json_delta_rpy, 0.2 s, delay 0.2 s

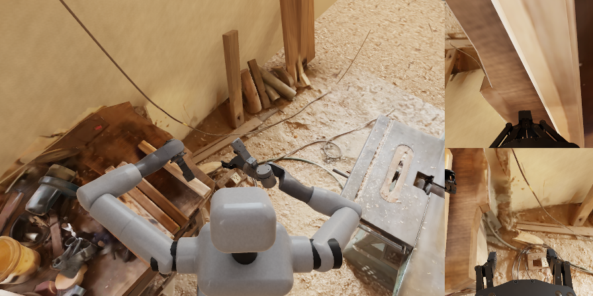R 463 30 135, 65 55 -53, 67 -74 4, 72. L 499 277 77, 38 10 -92, -53 84 -13, 0. Camera -140 43 1194, 53 1 -85, -1 -100 -2

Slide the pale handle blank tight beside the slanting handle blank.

{"left": {"position": {"x": -21.4, "y": 16.5, "z": -0.6}}}
